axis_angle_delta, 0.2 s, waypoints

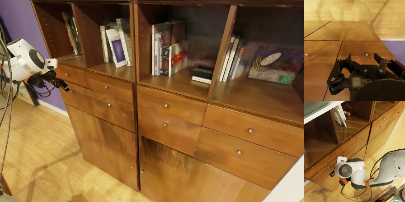R 520 328 -135, 42 3 -91, -7 100 0, 89. Camera 101 -595 320, 72 44 -53, 53 -85 2

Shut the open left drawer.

position: -0.6 -0.4 0.2; rotation: 0.11 0.98 0.16 1.2
